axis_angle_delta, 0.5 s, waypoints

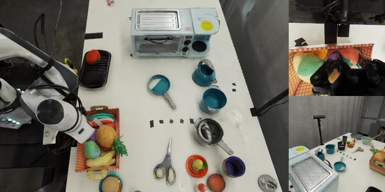R 328 -111 101, 0 20 -98, -2 98 20, 45. Camera 567 -390 919, 2 45 -89, 100 -5 0

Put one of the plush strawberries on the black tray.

position: -0.1 0.1 0.0; rotation: 0.06 0.99 -0.14 0.2; gripper: 0.1
